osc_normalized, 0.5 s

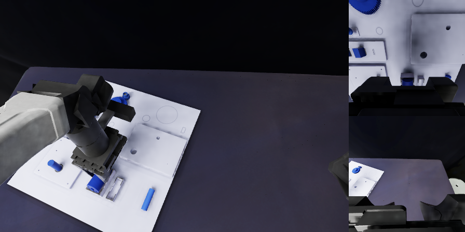R 332 -245 233, 74 2 -68, 2 -100 0, 73. L 358 210 40, -1 0 -100, -33 -94 0, 29. Camera 225 9 538, 53 5 -85, 5 -100 -3

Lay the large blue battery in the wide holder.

[0.000, 0.000, 0.000, 0.000, 0.000, 0.000, -0.98, -0.025, 0.008, -0.072, -0.035, -0.126, 0.005, 0.50]
